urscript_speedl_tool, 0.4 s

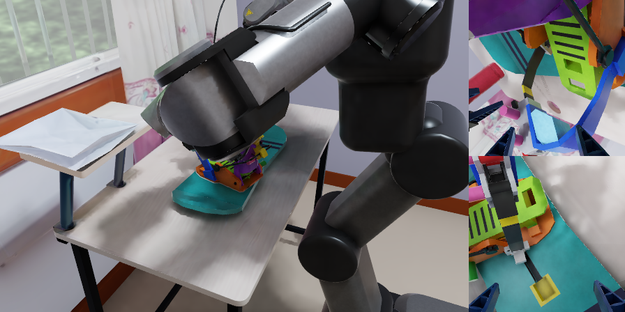R 0 457 1080, -27 82 -51, -53 32 79, 74. L -58 440 874, 21 63 75, -63 67 -40, 46. Camera 601, 0 50 87, 100 0 0

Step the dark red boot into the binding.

speedl(in_tool([-0.126, 0.152, -0.200, -0.41, -0.07, 0.61]), a=5) # right
rq_move(16) # right
speedl(in_tool([0.073, -0.128, -0.025, -0.10, 0.57, 1.72]), a=5) # left
rq_move(140) # left
